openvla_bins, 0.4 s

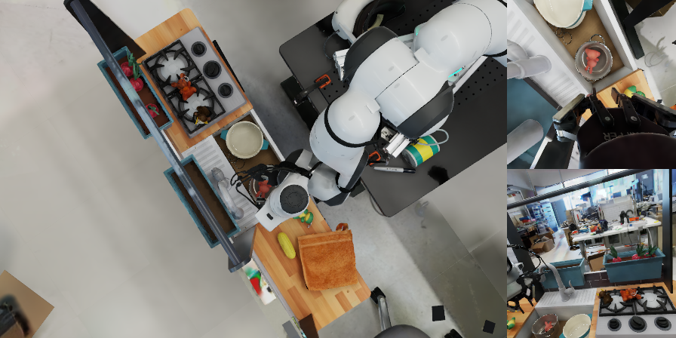R 71 110 1414, -7 11 99, 100 4 7, 41. Camera 1473, 1 -2 -100

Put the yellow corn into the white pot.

148 168 123 133 119 94 115
